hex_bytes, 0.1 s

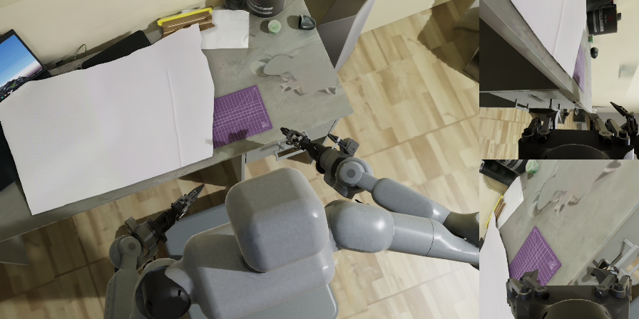R 155 1719 444, -47 69 54, 70 67 -24, 89. L -118 1750 286, 67 25 69, 23 -96 13, 43. Camera 1781, 0 98 21, 100 0 0

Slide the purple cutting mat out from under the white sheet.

7297E98A97CA83193D0007ED8028287D48067DA8D6
